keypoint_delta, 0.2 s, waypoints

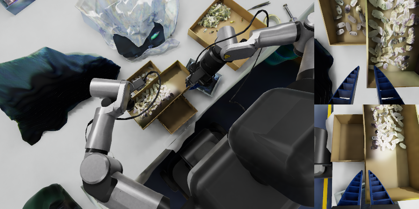R 155 907 255, -37 87 -33, -66 0 75, 14. L -140 909 184, 7 100 6, 66 0 -75, 35. Camera 1007, 0 98 18, 100 0 0

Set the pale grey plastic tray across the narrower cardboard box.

R507485505503499497497499503 L499484500502501496497501503
